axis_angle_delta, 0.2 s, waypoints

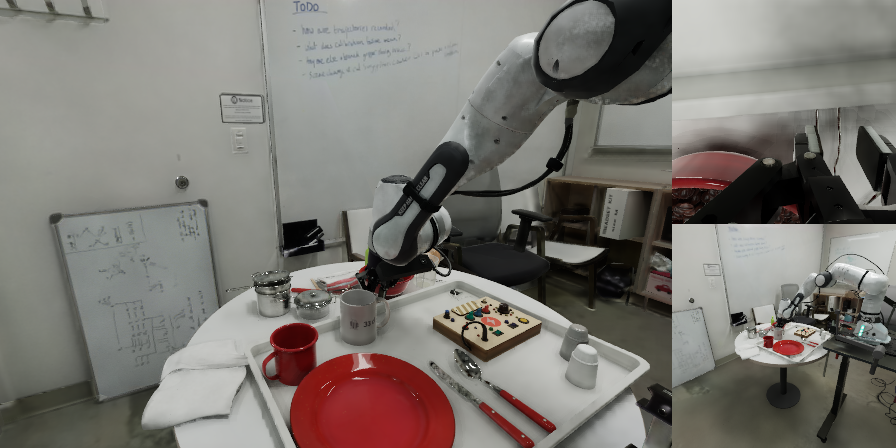R 773 19 31, 27 -5 -96, 13 99 -1, 25. Camera 127 485 445, 85 -46 -26, -48 -87 -3

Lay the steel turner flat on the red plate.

position: -0.2 -0.2 0.1; rotation: -0.95 0.28 -0.12 0.3; gripper: 2.5
